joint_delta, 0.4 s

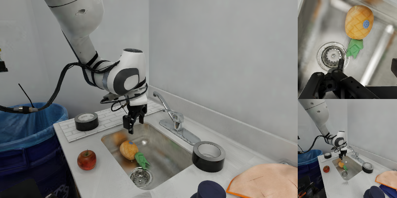R joints 5 27 10 -122 3 155 87, 588 168 57, 11 13 -99, 96 24 14, 78. Camera 165 -341 455, 65 66 -37, 71 -70 -1

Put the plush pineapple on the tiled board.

R462553516491522571458499
